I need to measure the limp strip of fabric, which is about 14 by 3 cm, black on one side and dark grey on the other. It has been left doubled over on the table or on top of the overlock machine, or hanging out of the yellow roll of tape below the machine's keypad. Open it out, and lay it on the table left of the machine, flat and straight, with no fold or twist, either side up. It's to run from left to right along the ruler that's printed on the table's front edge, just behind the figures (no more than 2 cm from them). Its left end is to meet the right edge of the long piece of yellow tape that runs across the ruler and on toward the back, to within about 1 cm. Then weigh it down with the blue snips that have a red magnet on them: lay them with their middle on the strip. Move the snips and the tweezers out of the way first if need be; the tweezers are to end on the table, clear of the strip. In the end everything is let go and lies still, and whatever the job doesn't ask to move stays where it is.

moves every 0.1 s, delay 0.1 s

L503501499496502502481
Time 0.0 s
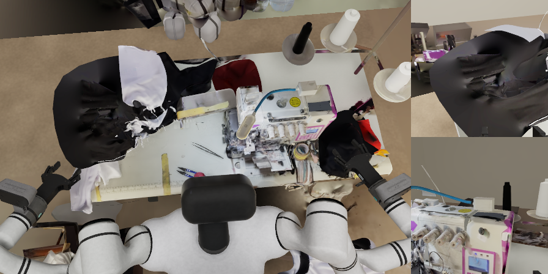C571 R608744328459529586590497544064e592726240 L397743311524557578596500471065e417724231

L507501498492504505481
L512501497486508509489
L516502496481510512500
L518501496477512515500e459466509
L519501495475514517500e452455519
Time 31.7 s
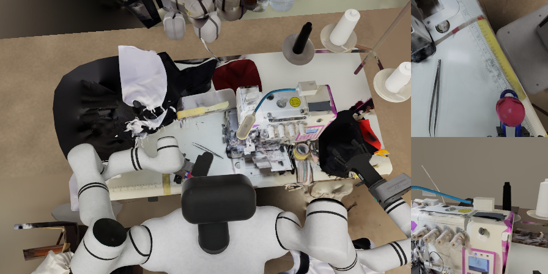C571 R608744328459529586590497544064e592726240 L479786315506600506465508407026e423708298

L442502492507496494490
L441502491507496494490e440487425
L441501491508496493490e450478416
L446502489506495494490
L452502489505495496490
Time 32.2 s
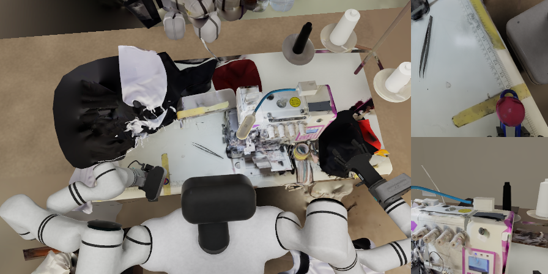C571 R608744328459529586590497544064e592726240 L451786311519596521470526408026e394701266

L467501493503496497490
L476502494502497498490
L490500498
L495500498
hold
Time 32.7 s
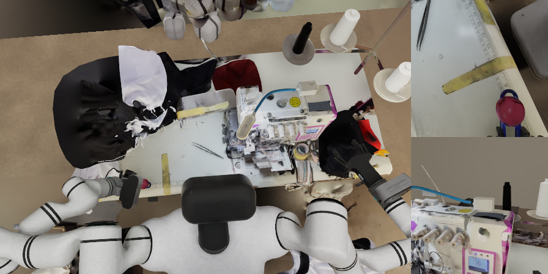C571 R608744328459529586590497544064e593726240 L439786308522594526474532409026e388691249

hold
hold
R498494500496498497460
R496489501491497495460
R494480501485494489470
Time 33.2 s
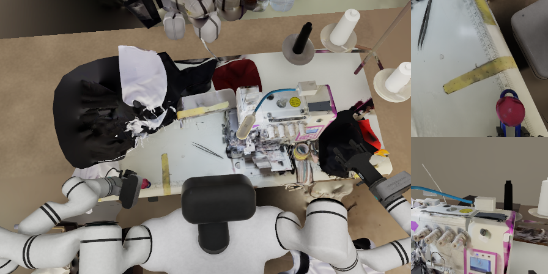C571 R607742328458533584589498545043e595723240 L439786308522594527475532409026e388691249

R492474501480492485488
R491466502477489482500
R489463501474487480500
R489462505473486479500
R490463508473486479500
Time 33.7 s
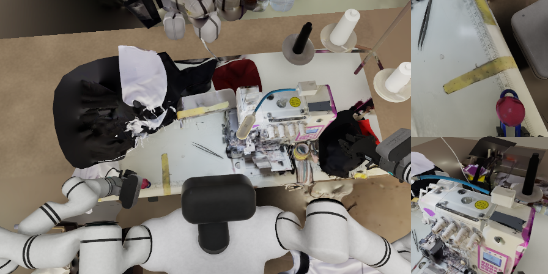C571 R601727329460573555581499559022e616701249 L439786308522594527475532409026e388691249

R494469520474490477500
R495474530475493476500
R497480538480496478500
R498483543484498480500e460453584
R496487536489498485500e460472567
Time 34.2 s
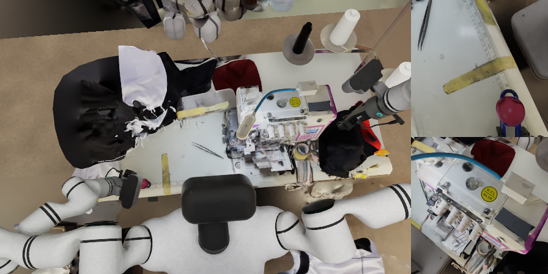C571 R598718339487599510573503568022e622663286 L439786308522594527475532409026e388691249

R494488529492498489500e463482550
R493494516497498495500
R495498505
hold
hold
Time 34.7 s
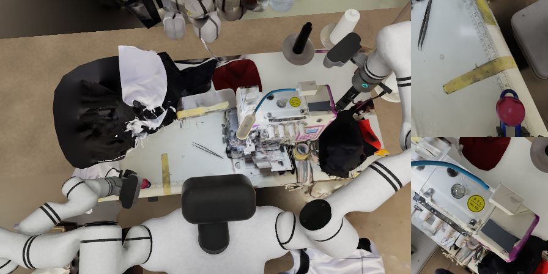C571 R597715349500600500573500569022e610655303 L439786308522594527475532409026e388691249

hold
R501502501500494500500
R501503502500488500500
R502506504500480500500
R502509506500473500500
R503510507499469500500
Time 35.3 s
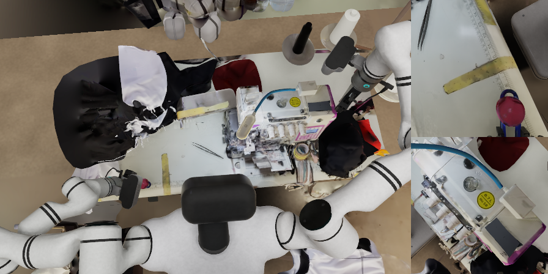C571 R597717350500600501553499585022e610656304 L439786308522594527475532409026e388691249

R503510508499466500500e498499503
R501509508500469500500e498498501
R501506508501473501500
R501505505501481501500
R501505503500488500500
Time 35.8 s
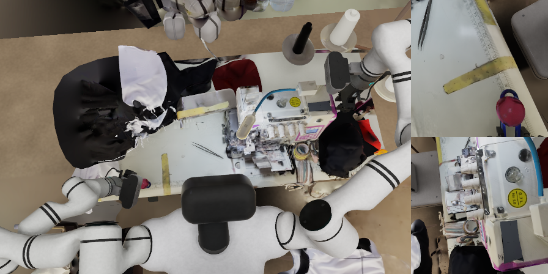C571 R598721353500600500498500600022e609657305 L439786308522594527475532409026e388691249

R501502501500494500500
hold
hold
hold
R494506501
R487512502
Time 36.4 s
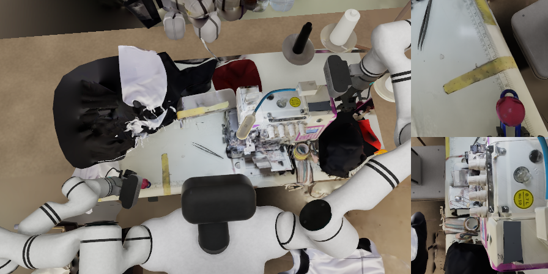C571 R598722354500600500491500600022e609658306 L439786308522594527475532409026e388691249

R485516501
R486517501
R492516500
R497515500
R500509499
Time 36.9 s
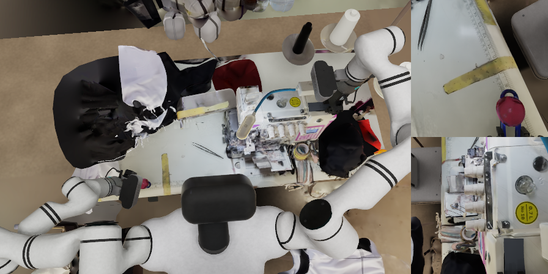C571 R593730354500600501490499600022e610661307 L439786308522594527475532409026e388691249

R500503499
hold
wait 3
R500502500
R500503500
R500503500
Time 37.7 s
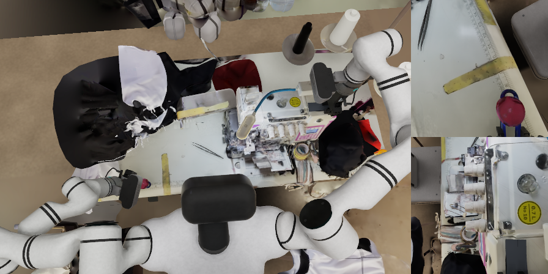C571 R593731354500600500490500600022e610662306 L439786308522594527475532409026e388691249

R501503500
R500503500
R500503500
R500503500
R500503500
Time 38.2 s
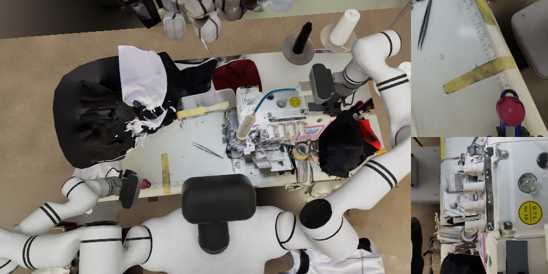C571 R593733354500600500490500600022e610663306 L439786308522594527475532409026e388691249

R500503500
R500504500
R500500500
R500500500
hold
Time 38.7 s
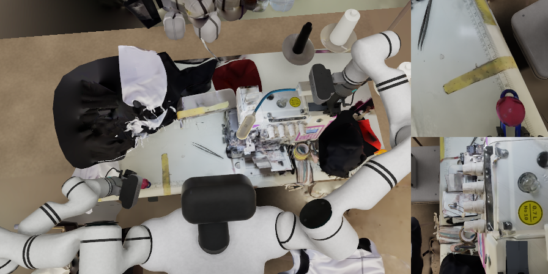C571 R593733355500600501490499600021e610663306 L439786308522594527475532409026e388691249

hold
R500498500
R500496500
R500497500500500500478
R500498500500500500478
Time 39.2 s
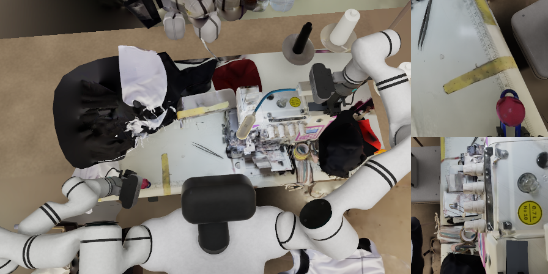C571 R593733354500600500490500600016e610663307 L439786308522594527475532409026e388691249

R500499500500500500489
R500499500501500500491
R500499500501500500491
R501498500500500500491
R500499501
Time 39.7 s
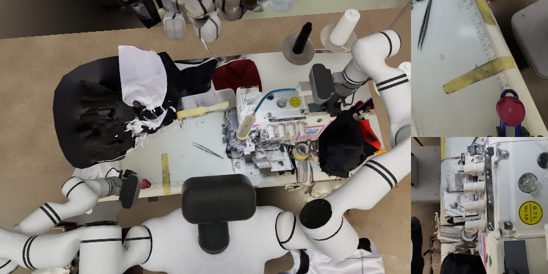C571 R593732354500600500490500600009e610663306 L439786308522594527475532409026e388691249

hold
hold
hold
hold
hold
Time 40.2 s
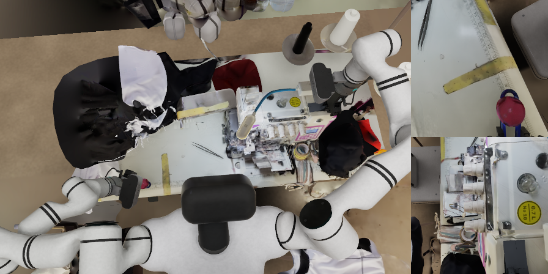C571 R593732355500600501490499600009e610663307 L439786308522594527475532409026e388691249

hold
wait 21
R500491499
R499481498
R499467498
R498458498
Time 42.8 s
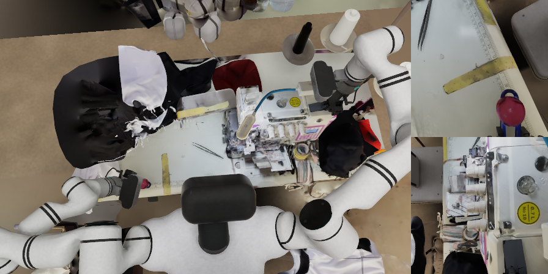C571 R593727354500600500490500600009e609660307 L439786308522594527475532409026e388691249

R497453497
R497453497
R494460491
R491467486500501500492
R482479472500501502492e508480480
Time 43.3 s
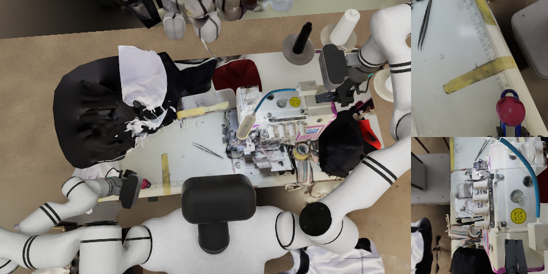C571 R590706350500600499491501600009e605650306 L439786308522594527475532409026e388691249

R474489461e517481469
R473498452500500502492
R471503452
R470516460500500501492
R469527470500500502492
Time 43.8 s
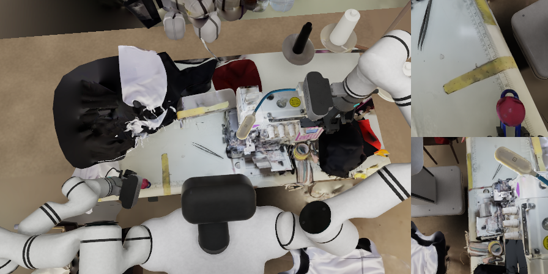C571 R576704329497600500492500600009e610643295 L439786308522594527475532409026e388691249

R469539479
R468546486
R466550488500499502492
R465550488500498503492
R464548488
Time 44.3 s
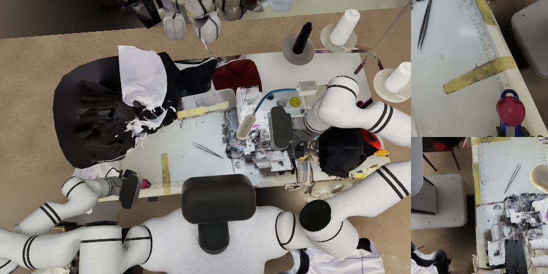C571 R559726320495600500494500600009e610648299 L439786308522594527475532409026e388691249

R461545488
R452538490500498503492
R447533491500498504492
R444529491500498504492e456534538
R443528491499498504492e450535533
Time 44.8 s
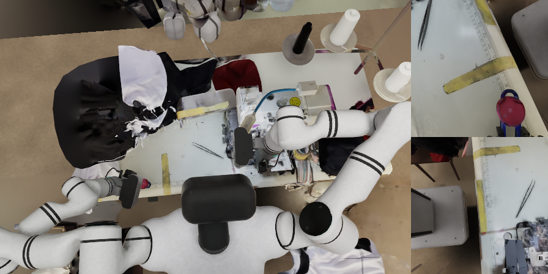C571 R537747315491600500496499600009e596661316 L439786308522594527475532409026e388691249

R441524493499498505492
R439518497500499505492
R437513500500500506492
R437511502499500506492e454524507
R438509503499500506492e455523503
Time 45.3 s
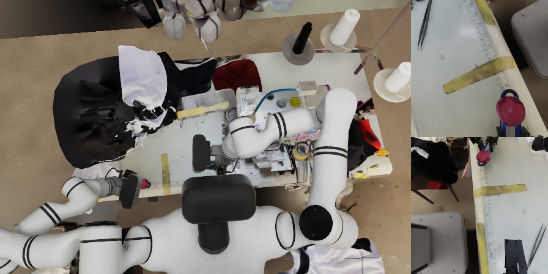C571 R506758314482598500496499600009e572674327 L439786308522594527475532409026e388691249

R438507501499500506492
R437505500499500506492
R437505501500500506492
R444504500500499505492
R452503499499499504492e465512489
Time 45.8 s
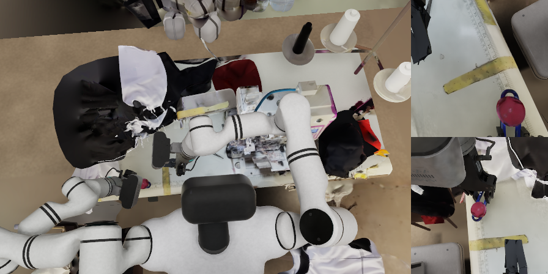C571 R475761316473596500498499600009e550681326 L439786308522594527475532409026e388691249

R466502498499500503492e475510491
R478503497
R489501499
R495499499
hold
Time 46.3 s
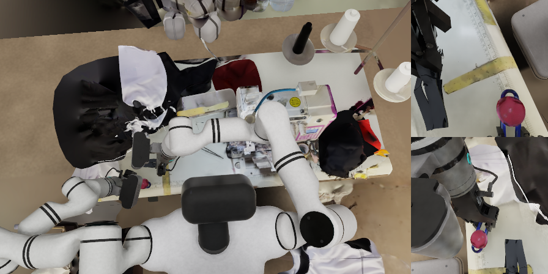C571 R462762316470595499497500600009e540684322 L439786308522594527475532409026e388691249

hold
hold
R507504499
R515509500500500499492
R527516504501500497492
R534520505501500496492
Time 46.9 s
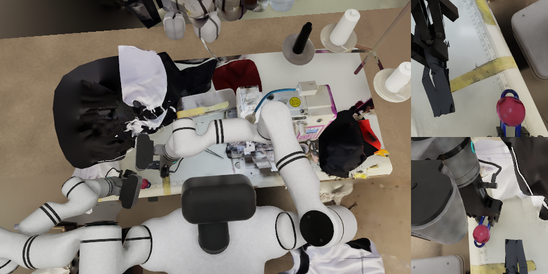C571 R466765316470596499496500600009e542686323 L439786308522594527475532409026e388691249

R535525504500500494492
R533527504500499493492
R528530502500498490492
R525532501501498488492
R520531498501497489492
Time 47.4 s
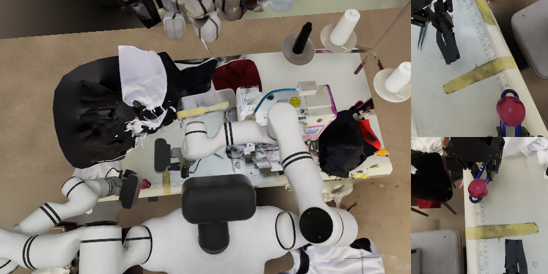C571 R482779318484599499494500600009e547691323 L439786308522594527475532409026e388691249

R518530497500497489492
R513524499500499492492
R508518497500499496492
R506515499500499498492
R506515500500499497492
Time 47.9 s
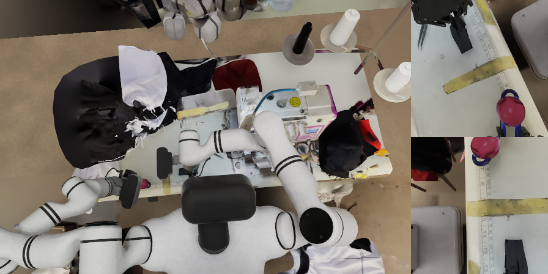C571 R489791317498600500490500600009e542695320 L439786308522594527475532409026e388691249

R503509500
R500503499
R500500500500500501514
R500500500500500501514
R501500501501501500511
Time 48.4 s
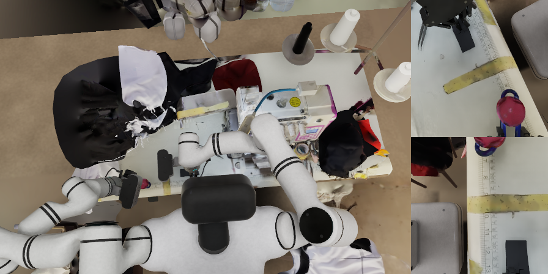C571 R490794316499600499489500599014e541697319 L439786308522594527475532409026e388691249

R501500502
hold
hold
hold
hold
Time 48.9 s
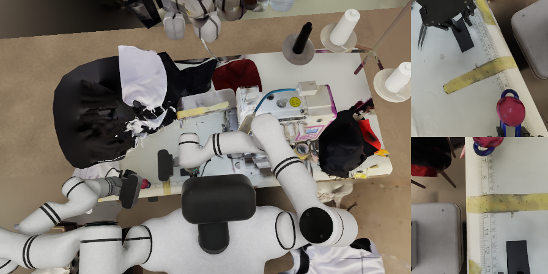C571 R490794317499600500490500600021e541697319 L439786308522594527475532409026e388691249

hold
hold
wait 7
R500499502500498500500
R500498505500496500500
R500499504
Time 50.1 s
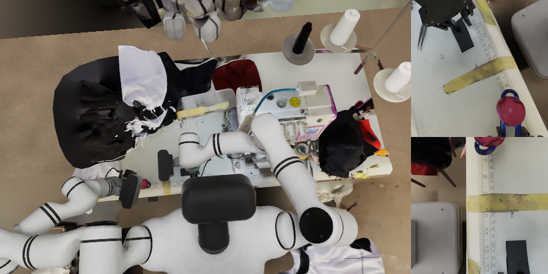C571 R490794317500600500488499599021e541697319 L439786308522594527475532409026e388691249

hold
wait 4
R499501499
R499502499
R499502499
R500503499
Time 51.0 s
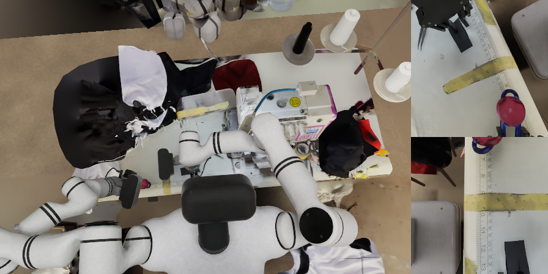C571 R490794318499600501487499599021e541696319 L439786308522594527475532409026e388691249

R500503499
R501504499e497495501
R501504499e496494501
R500502501
R500500500
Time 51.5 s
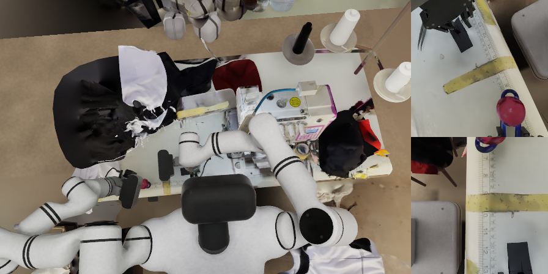C571 R490796318499600500487500599021e540695319 L439786308522594527475532409026e388691249

hold
hold
hold
R501497500
R501494500
R500496501500500500479
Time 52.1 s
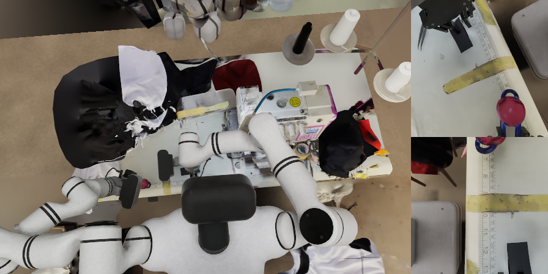C571 R490795317499600500487500599021e540695319 L439786308522594527475532409026e388691249

R499498501500500500479
R500499500500500500489
R500500500500500500493
R500500500500500500493
R500500500500500500493
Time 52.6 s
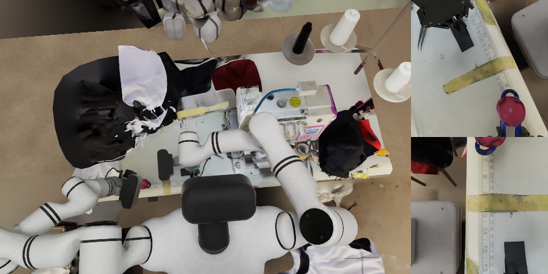C571 R490794318500600500487500599007e540694320 L439786308522594527475532409026e388691249

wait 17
R499492500
R499484500500501501493
R497471501499501502493
R498463502499500502493
R492459502500501504493
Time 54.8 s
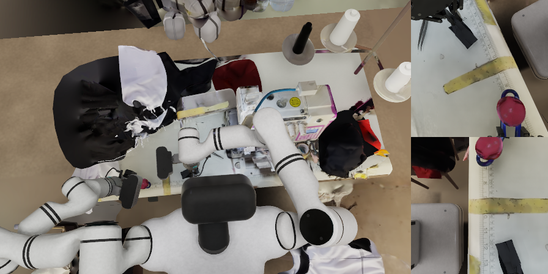C571 R489786317498600499487501599007e541690321 L439786308522594527475532409026e388691249

R489459502500502506493
R483461501500502508493
R479463501500503508493
R472473499499503509493
R467482499499503510493
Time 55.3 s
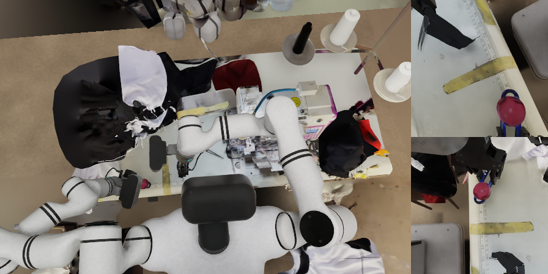C571 R480766317485599498491500600007e544681324 L439786308522594527475532409026e388691249

R465492497500503510493
R463497495500502510493
R472500495499501507493e490512495
R480500497499502504493e492510496
R492502497
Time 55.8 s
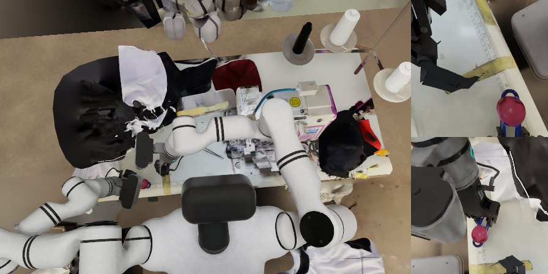C571 R464762316470595499496500600007e541682323 L439786308522594527475532409026e388691249

R497501498
hold
hold
R499500498
hold
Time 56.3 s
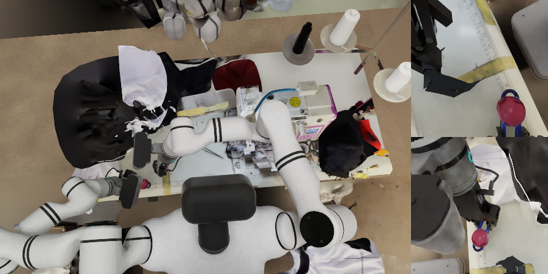C571 R463762316469595499497500600007e540683322 L439786308522594527475532409026e388691249

hold
hold
hold
hold
hold
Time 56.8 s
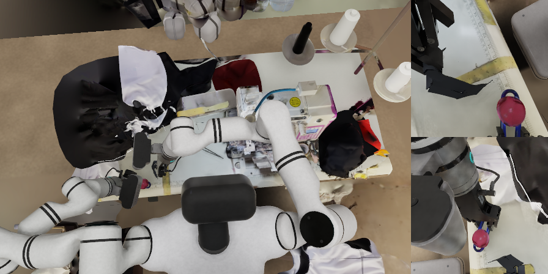C571 R463762316469595499497500600007e540683322 L439786308522594527475532409026e388691249

hold
hold
hold
hold
hold
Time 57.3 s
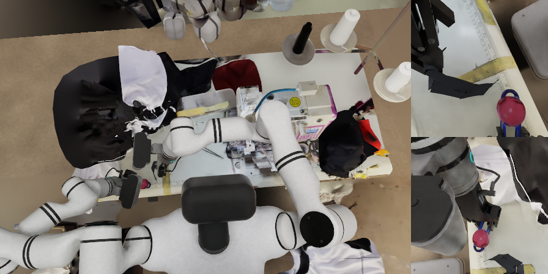C571 R462762316469595499497500600007e540683322 L439786308522594527475532409026e388691249

hold
hold
hold
hold
hold
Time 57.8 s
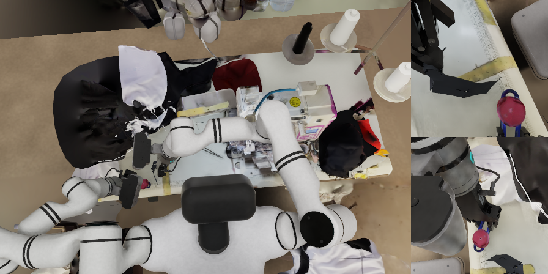C571 R462762316469595499497500600007e540683322 L439786308522594527475532409026e388691249

hold
hold
hold
hold
hold
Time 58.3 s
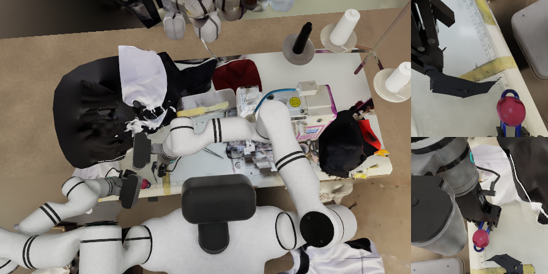C571 R462762316469595499497500600007e540683322 L439786308522594527475532409026e388691249

hold
hold
hold
hold
hold
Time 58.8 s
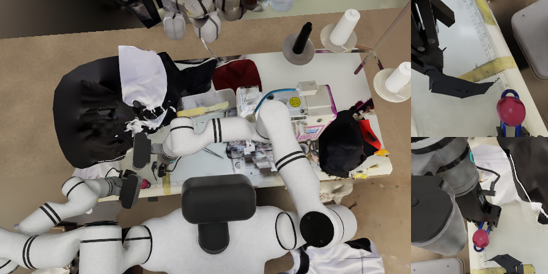C571 R462762316469595499497500600006e540683322 L439786308522594527475532409026e388691249

hold
hold
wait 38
R510502500
R519503501500500499494
R532507505501500497494
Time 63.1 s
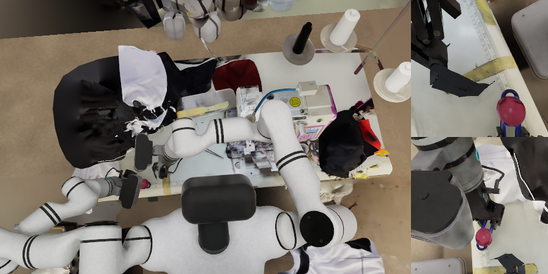C571 R464763314469595498496501600006e542684323 L439786308522594527475532409025e388691249

R538510505501500495494
R540515505500501492494
R538517505501501492500
R535522503501501491500
R532525504500501489500e502513498
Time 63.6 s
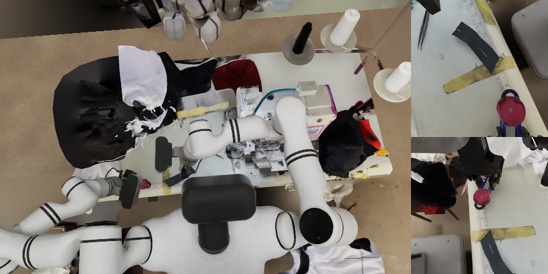C571 R483770316480598499496500600000e550686325 L439786308522594527475532409025e388691249

R527529503500501489500e497517496
R524534499500500490500
R518531498500500493500
R512527499500500495500
R506523500500500497500
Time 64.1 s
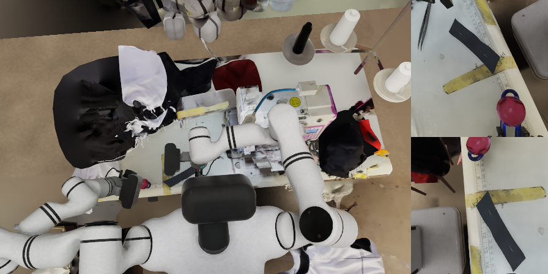C571 R495785317496600500496500600000e549692323 L439786308522594527475532409025e388691249

R504520499
R503517499499500499500
R503516500499500498500
R502510500
R501503499
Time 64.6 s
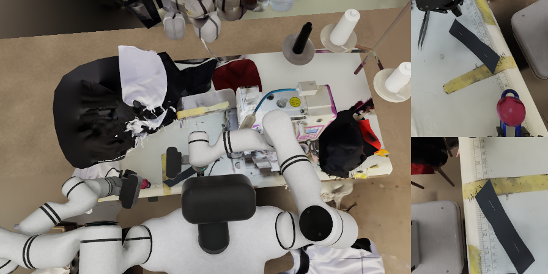C571 R497794317499600499496501600000e548697321 L439786308522594527475532409025e388691249

hold
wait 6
R498500502501495500522
R496500503501489500522
R494500503500486500517
R493499503500485500500
